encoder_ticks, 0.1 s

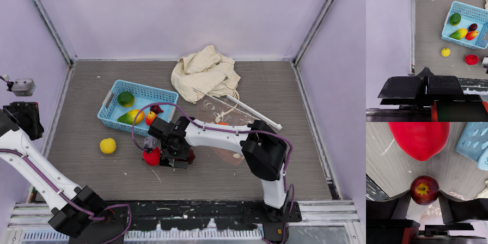R joints 61 112 83 -51 4 -25, 203 11 61, 15 13 -98, 99 -7 14, 76. L joints 49 64 86 -78 28 40, 190 434 301, 68 6 -73, 3 -100 -6, 0. Camera -181 16 943, 52 -1 -86, -1 -100 0
2745,3324,2997,1467,2099,1766,76,2608,2775,3022,1166,2370,2499,0

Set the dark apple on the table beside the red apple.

2743,3328,2984,1514,2109,1754,59,2608,2775,3022,1166,2370,2499,0
